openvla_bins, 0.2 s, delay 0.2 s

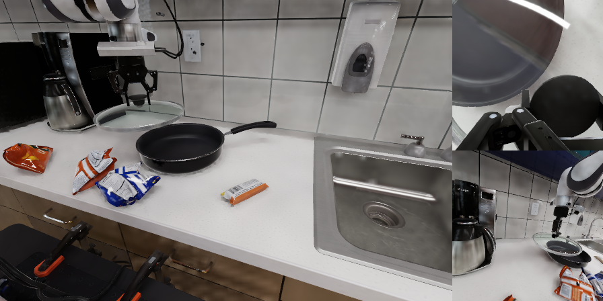R -276 -153 701, 0 88 47, -97 12 -23, 58. Camera 361, 0 -88 -47

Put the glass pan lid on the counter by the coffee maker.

107 124 135 128 128 128 52
